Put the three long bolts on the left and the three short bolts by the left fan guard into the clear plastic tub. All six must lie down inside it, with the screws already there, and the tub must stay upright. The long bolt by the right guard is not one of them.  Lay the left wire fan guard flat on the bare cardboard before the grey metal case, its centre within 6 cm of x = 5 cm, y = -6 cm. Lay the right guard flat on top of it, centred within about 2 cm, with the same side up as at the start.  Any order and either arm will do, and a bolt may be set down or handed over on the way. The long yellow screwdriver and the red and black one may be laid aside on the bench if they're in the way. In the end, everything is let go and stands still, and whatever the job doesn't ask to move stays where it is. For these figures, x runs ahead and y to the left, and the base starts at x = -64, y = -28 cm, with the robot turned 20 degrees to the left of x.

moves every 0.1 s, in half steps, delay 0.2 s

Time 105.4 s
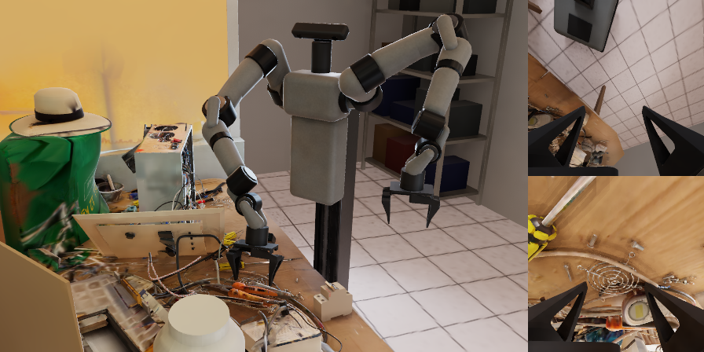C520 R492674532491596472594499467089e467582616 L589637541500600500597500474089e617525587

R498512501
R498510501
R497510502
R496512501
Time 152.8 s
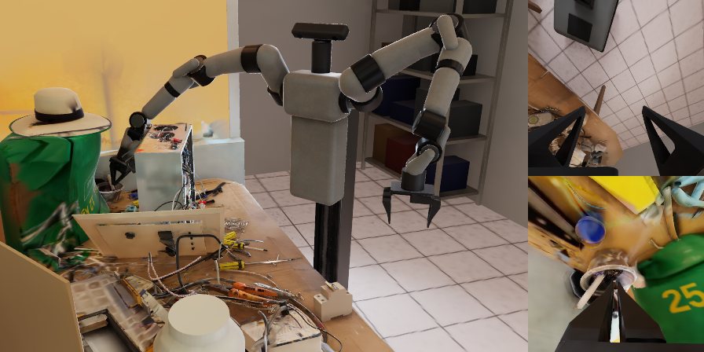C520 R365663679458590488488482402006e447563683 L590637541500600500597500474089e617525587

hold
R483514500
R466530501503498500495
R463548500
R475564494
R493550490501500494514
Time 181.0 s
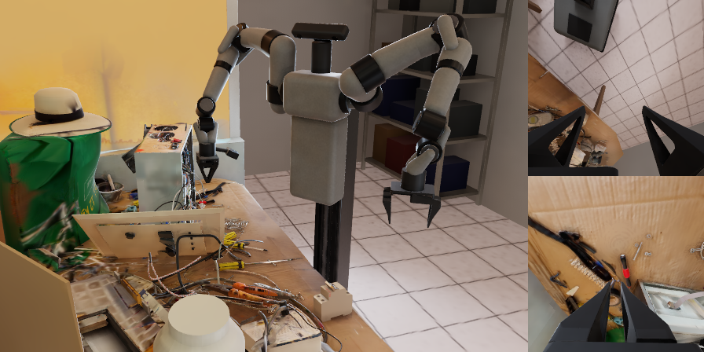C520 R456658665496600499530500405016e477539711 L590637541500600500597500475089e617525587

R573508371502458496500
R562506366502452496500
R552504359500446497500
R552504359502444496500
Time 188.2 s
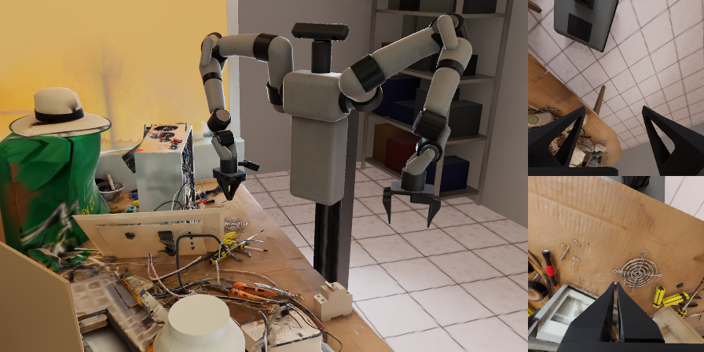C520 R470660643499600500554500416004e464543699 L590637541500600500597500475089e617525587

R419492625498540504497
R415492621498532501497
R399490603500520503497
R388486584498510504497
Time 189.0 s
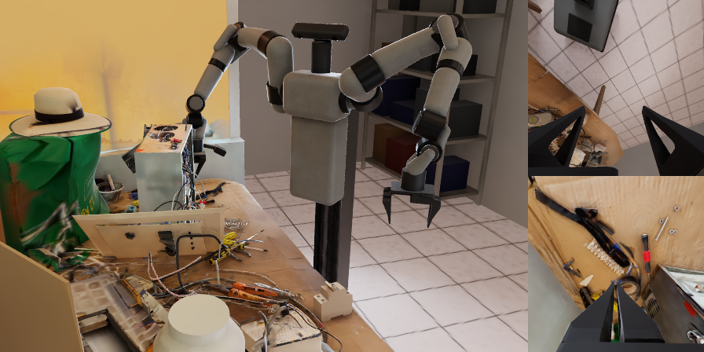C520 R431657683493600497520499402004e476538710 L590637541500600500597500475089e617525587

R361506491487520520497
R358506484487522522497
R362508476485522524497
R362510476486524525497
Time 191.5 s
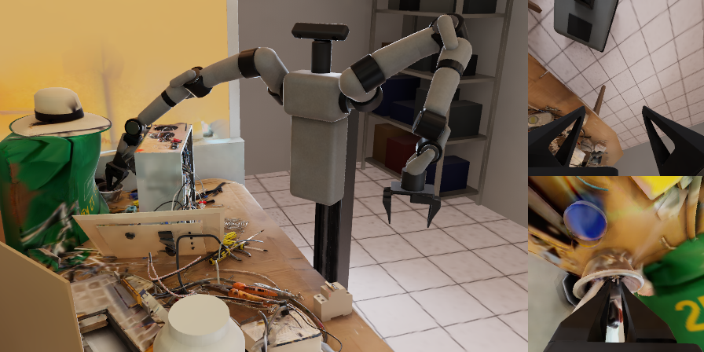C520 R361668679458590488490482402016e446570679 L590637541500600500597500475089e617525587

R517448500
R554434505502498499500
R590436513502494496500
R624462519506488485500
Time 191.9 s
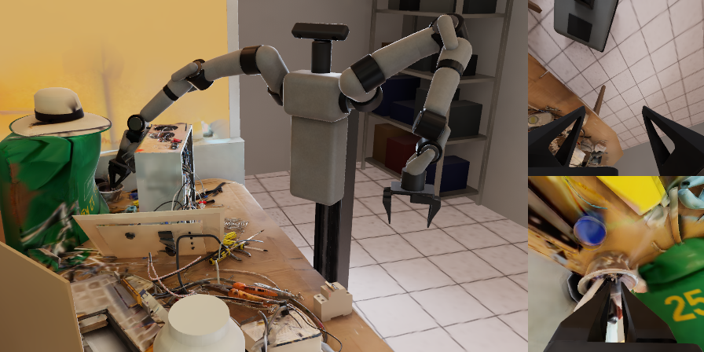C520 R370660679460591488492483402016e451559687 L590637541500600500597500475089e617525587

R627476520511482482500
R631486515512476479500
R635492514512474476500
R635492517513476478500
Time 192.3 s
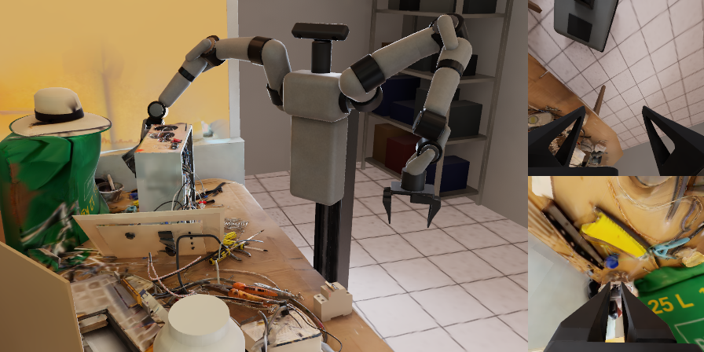C520 R398657682476596490503491401016e462545699 L590637541500600500597500475089e617525587

R636492511513478480500
R635496497511480482500
R633500488510482483500
R629502466506484488500
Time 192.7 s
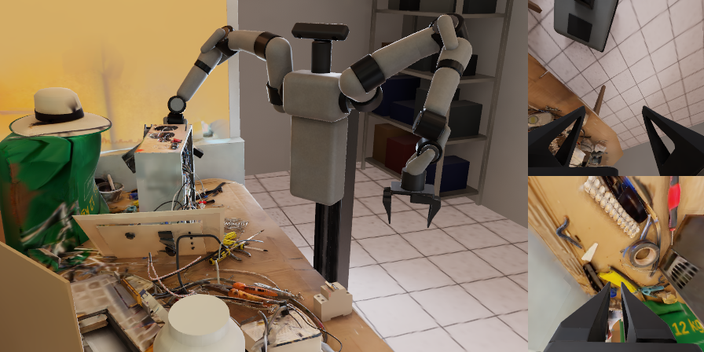C520 R422657684490599495516497401016e472539707 L590637541500600500597500475089e617525588

R628504454504488492500
R615506434502492496500
R599508421
R587508403500492500500
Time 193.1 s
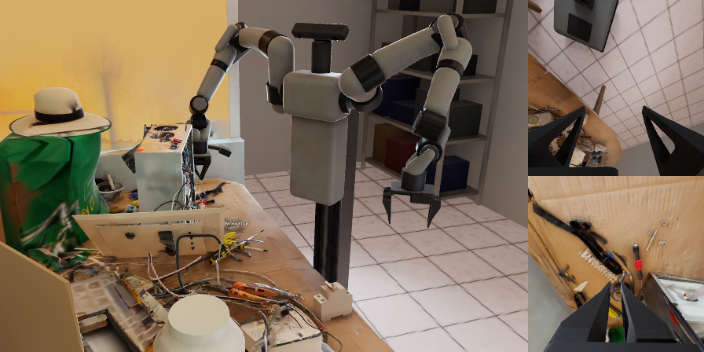C520 R449658675498600499524499403016e479538712 L590637541500600500597500475089e617525587

R583506391500488497500
R569504376500482497500
R566506371500480497500
R554506365500476497500
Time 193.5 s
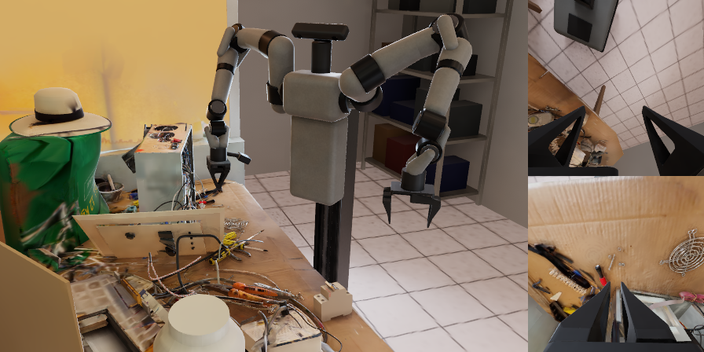C520 R464658654497600498530499404016e474540708 L590637541500600500597500475089e617525587

R549504358500474497500
R547504360500476497500
R554504362502476496500
R553504363500474500500
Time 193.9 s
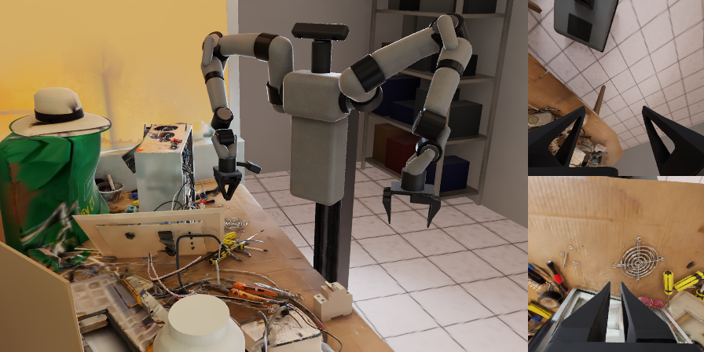C520 R473658623498600499544499410016e456548688 L590637541500600500597500475089e617525587

R548506364497476502500
R554508365492476506500
R553508363490476510500
R557508362487474512500
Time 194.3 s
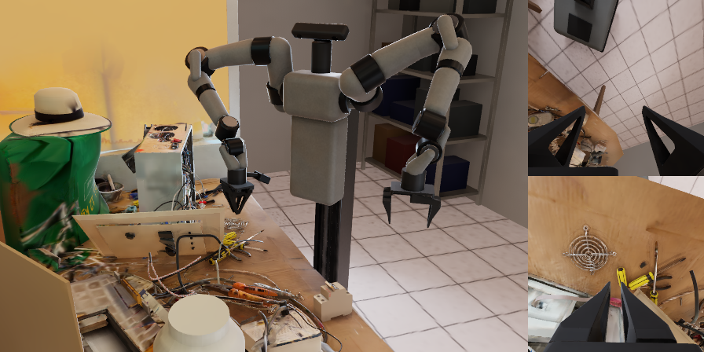C520 R480659600496600496556499417016e448557668 L590637541500600500597500475089e617525587

R553506358483476518500
R555506359480476520507
R560504360478476521507
R551506362480476520506
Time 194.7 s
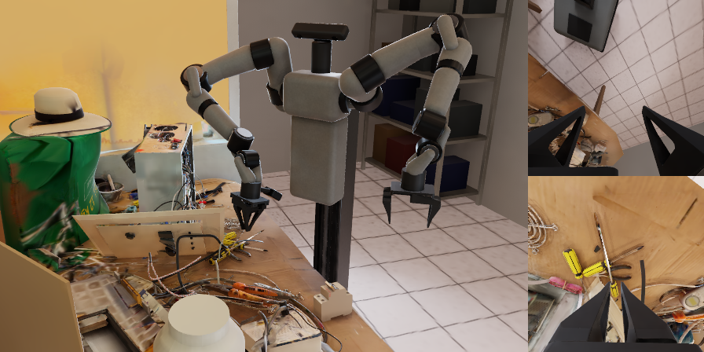C520 R489660573485598485568499427018e449567646 L590637541500600500597500475089e617525587

R545510364479478518500
R502524396485484514500
R472536429492488506500
R438542457
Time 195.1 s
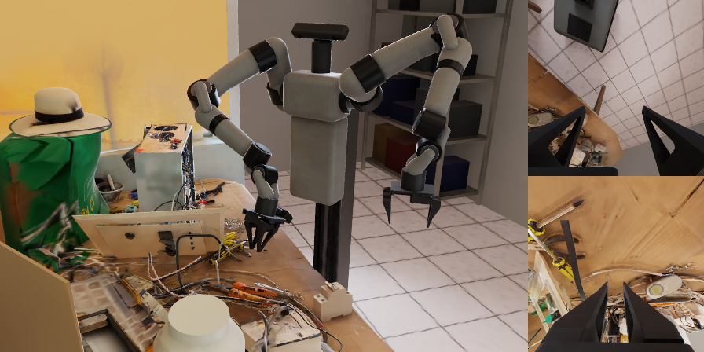C520 R493664547475592469578500437023e455575629 L590637541500600500597500475089e617525587

R430542467
R442538476
R449534478
R470520487
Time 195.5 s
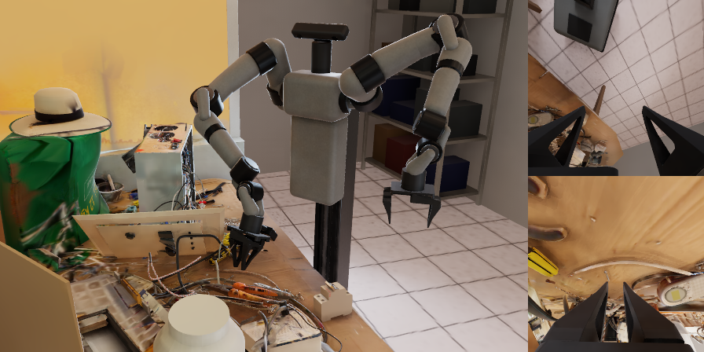C520 R480671542475591468578500438023e457578627 L590637541500600500597500475089e617525587

R475508496
R480504500
R480502500
R479502498
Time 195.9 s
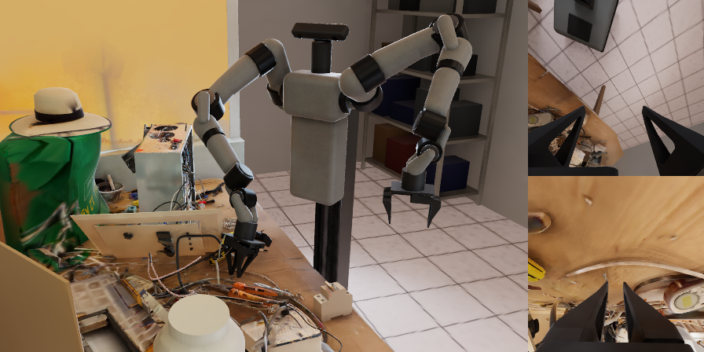C520 R480673540477592467579498438023e458581626 L590637541500600500597500475089e617525588

R480502500
R480502500
R480502500
R477502502499518506500
R478502507496530508500
R478504514497544510500
R484506519497552510500
R491508522499546508500
R500510520498536507500
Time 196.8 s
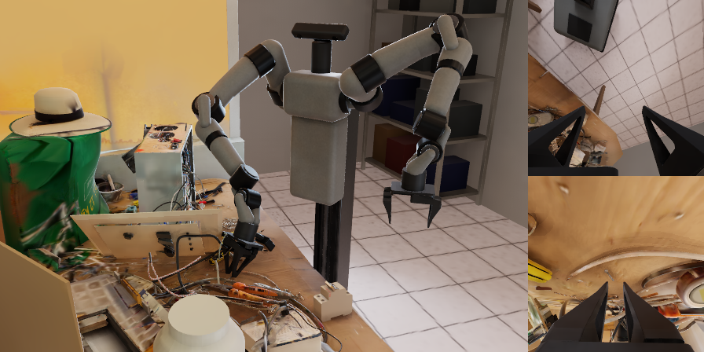C520 R476672540463589471560499420023e459583626 L590637541500600500597500475089e617525588

R510506507498518501500
R519504498
R515500496
R513500498
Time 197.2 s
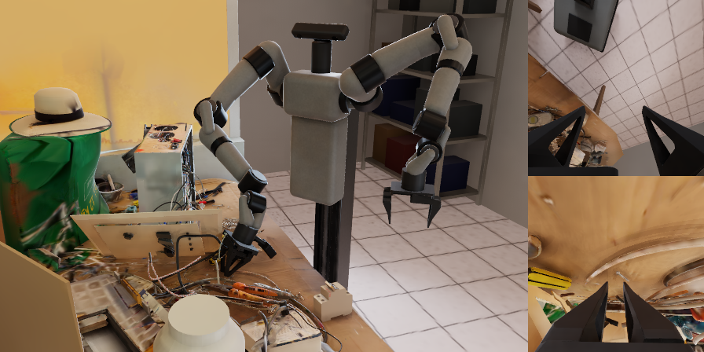C520 R474674543456587478545500411023e460586625 L590637541500600500597500475089e617525587

R513500498
R509500498
R507500500
R504500499
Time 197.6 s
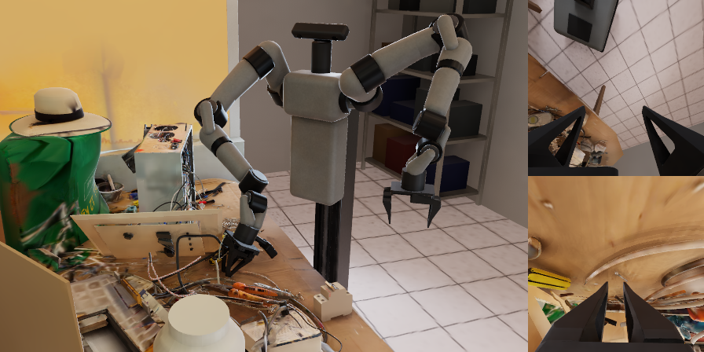C520 R474674543456587478545500411023e460587625 L590637541500600500597500475089e617525587

hold
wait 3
R504502499500500500508
R507502500500498500508
R509504498499498498505
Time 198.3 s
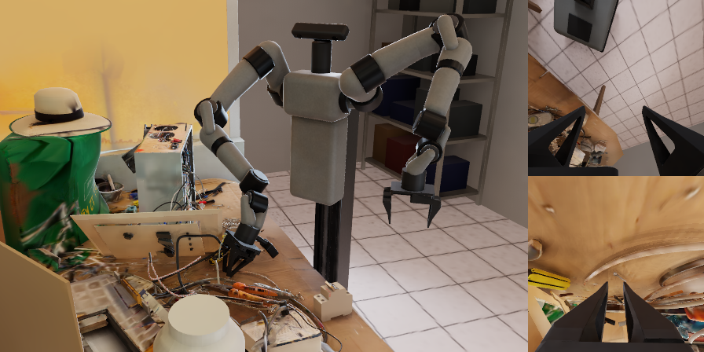C520 R475674543456587478545500411026e460587625 L590637541500600500597500475089e617525587

R507504500
R507504500
R506504498
R504508499
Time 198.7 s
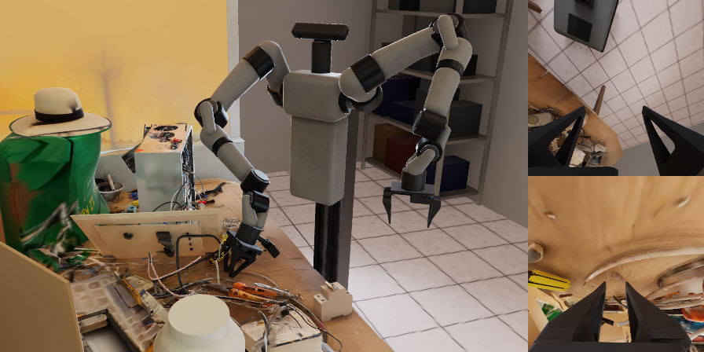C520 R476674543457588478546500411030e460587625 L590637541500600500597500475089e617525587

R500512500
R498512501
R497510500
R497508500
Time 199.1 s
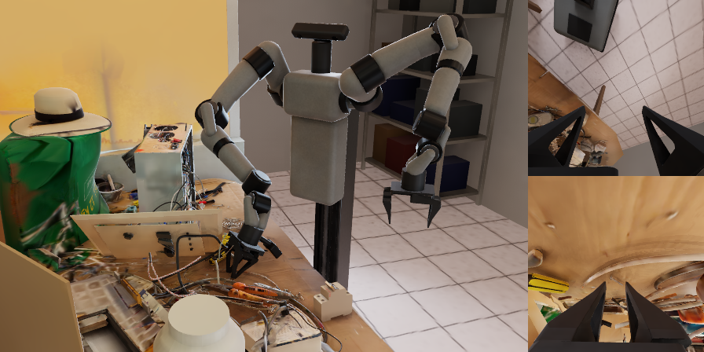C520 R477675543458588478546500411030e461588625 L590637541500600500597500475089e617525587

R497510500
R497508500
R498510501
R499510498
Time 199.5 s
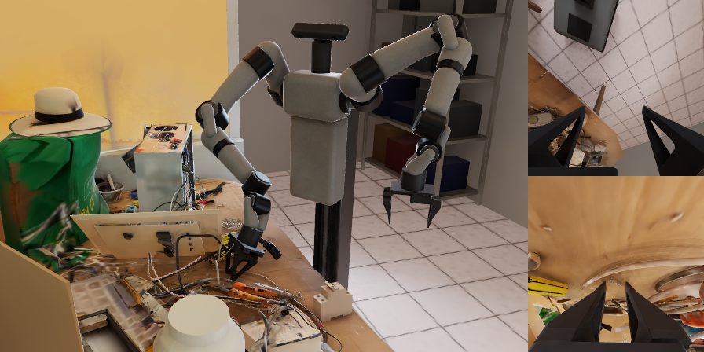C520 R477676543458588478546500411030e461588625 L590637541500600500597500475089e617525587

R497508500
R497508500
R500500500
hold
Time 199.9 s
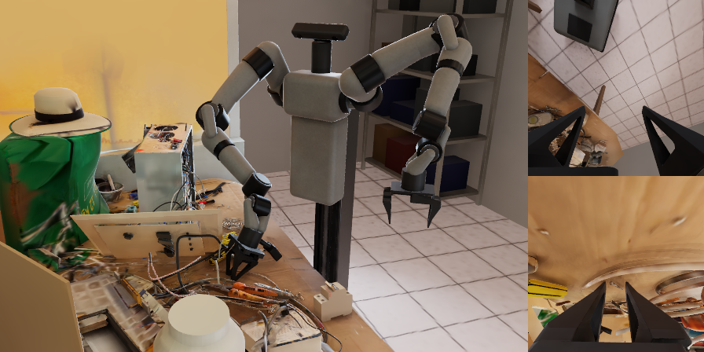C520 R477676543458588478546500411030e461589624 L590637541500600500597500475089e617525587

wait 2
R498502501500500500470
R498504501500500500470
R498502501500500500483
R491502502
R492502503
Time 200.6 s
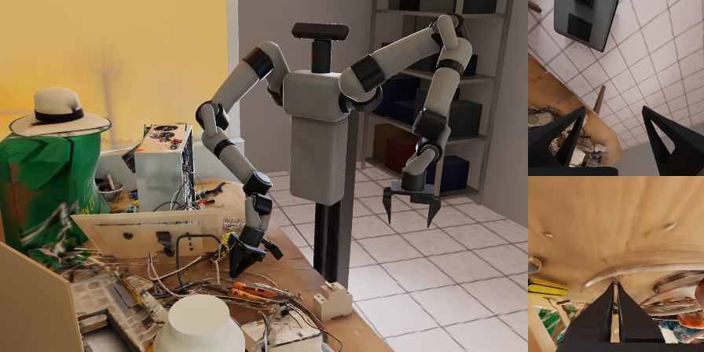C520 R478676543458588477547499412005e461589625 L590637541500600500597500475089e617525587

R495502504
R494502502
R494502502
R494502502
R494502502
hold
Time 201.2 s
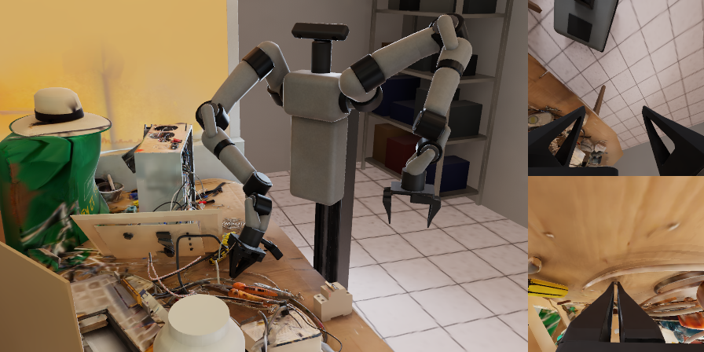C520 R478676543458588478547500411005e461588625 L590637541500600500597500475089e617525587

hold
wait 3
R515476504
R529452508502500499496
R568432527504500489496
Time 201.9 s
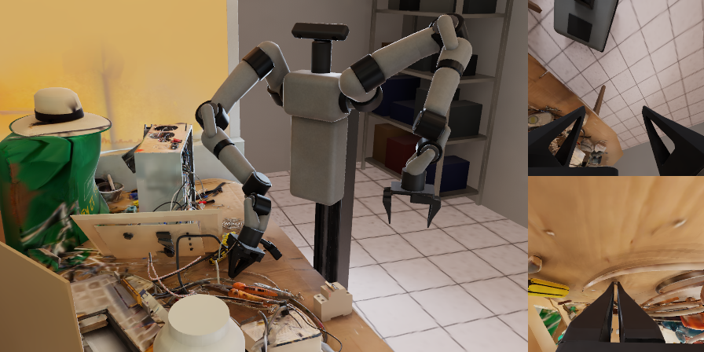C520 R478675544458588478546500411005e460587625 L590637541500600500597500475089e617525587

R595430547507500482496
R567448590512504476496
R526466618517506472496
R468488638518512474496
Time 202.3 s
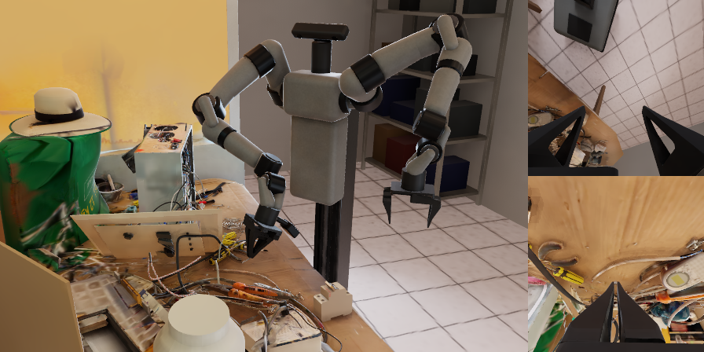C520 R495661553469593480547497412005e456581631 L590637541500600500597500475089e617525587

R445498641515514474496e448448624
R442502640514514475496e459440633
R442498640510512477496
R447498637508510481496
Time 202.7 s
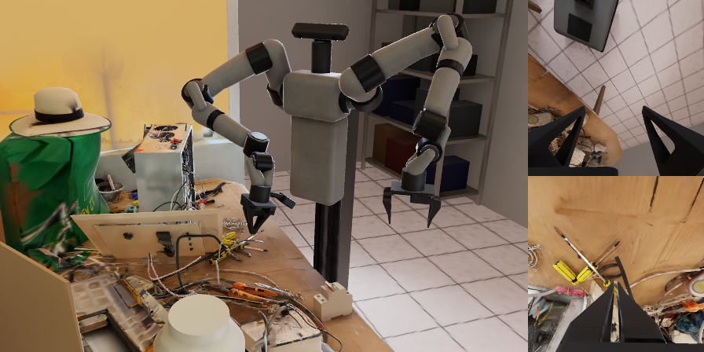C520 R487659584488599494539499408005e448571654 L590637541500600500597500475089e617525587

R449500643509512486496
R451498639507510490496
R454496639504510492496
R451498639500510497496
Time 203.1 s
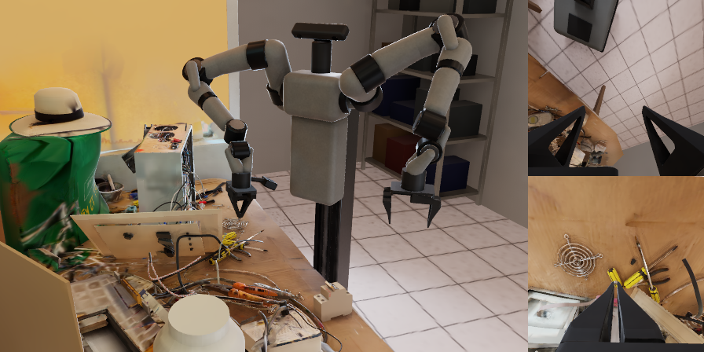C520 R479659612499600499533500406005e450557679 L590637541500600500597500475089e617525588

R453498637500508503497e574424602
R453498637500508503496e586434595
R443492627498506507497
R431494629498508507497
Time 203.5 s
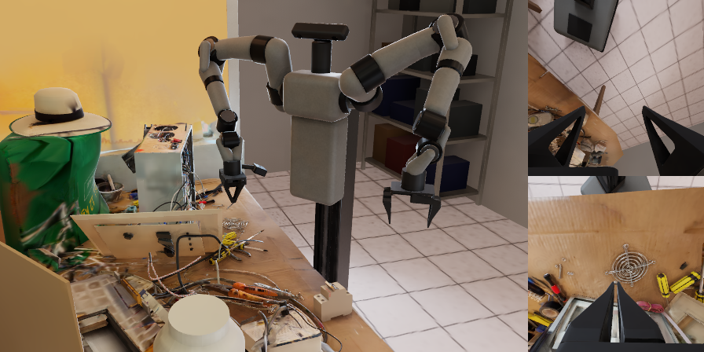C520 R474659637501600500530500405005e461546697 L590637541500600500597500475089e617525588

R440498637500508503497
R422494626501506504497
R414492619500506503497
R397490599
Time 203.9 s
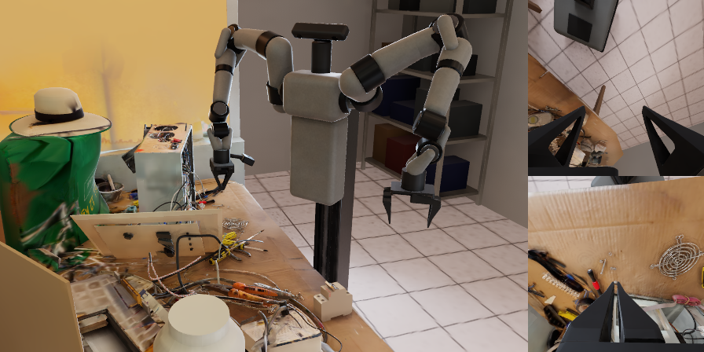C520 R461659662498600499526500403005e476538710 L590637541500600500597500475089e617525588

R383488585501504504497
R374490562498506507497
R371494549496508508497
R366500528494512512497
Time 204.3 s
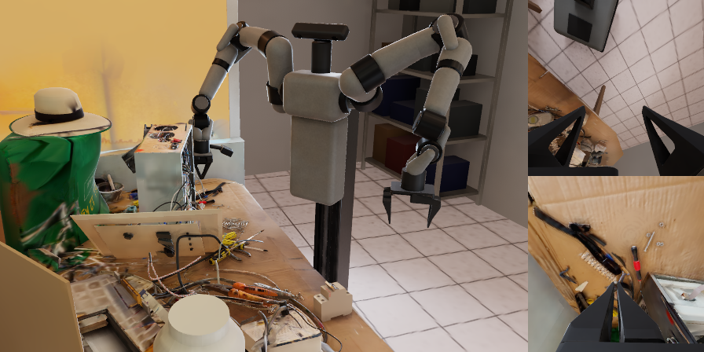C520 R438656680495600498521499402005e478537711 L590637541500600500597500475089e617525587

R363502510492516516497
R360506490488518521497
R357506482487522522497
R360510477487522522497
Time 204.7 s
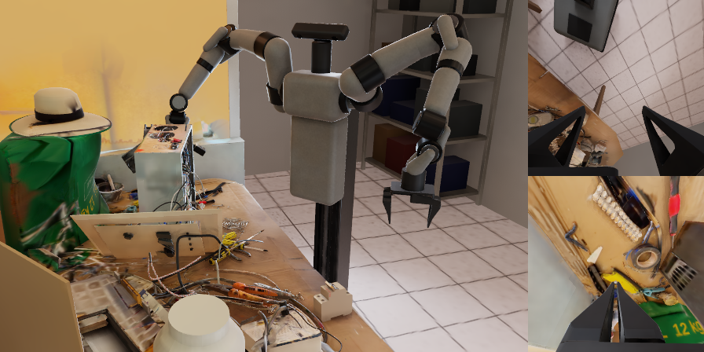C520 R406655685480598493507494400004e467541703 L590637541500600500597500475089e617525587

R362512476487522522497
R368518474488520521497
R371524474489520518497
R405538476491512512497
